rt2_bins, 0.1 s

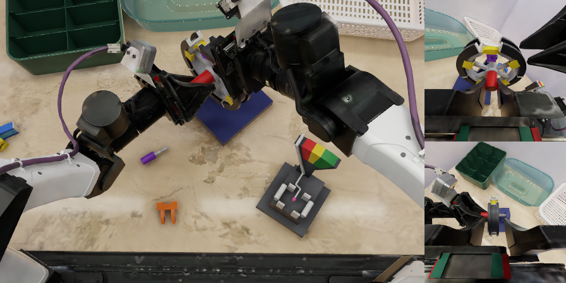R 349 -18 250, 65 60 -46, 68 -73 0, 50. L 350 26 157, 68 -73 -1, -62 -59 52, 24. Camera -2 -2 848, 33 1 -94, 1 -100 -1

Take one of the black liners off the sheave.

0 128 128 127 127 129 129 107 128 128 128 128 127 127 228
